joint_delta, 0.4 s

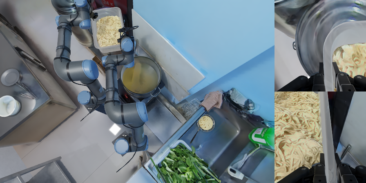R joints -33 -119 -72 -34 92 -3, 570 393 492, 36 60 -71, 86 -50 0, 16. L joints -34 -100 -86 -63 92 -4, 466 721 493, 19 32 -93, 87 -50 0, 16. Camera 182 -223 1510, 16 19 -97, 77 -64 0

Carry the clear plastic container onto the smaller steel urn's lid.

R507340766397521479484 L526387647464504490484
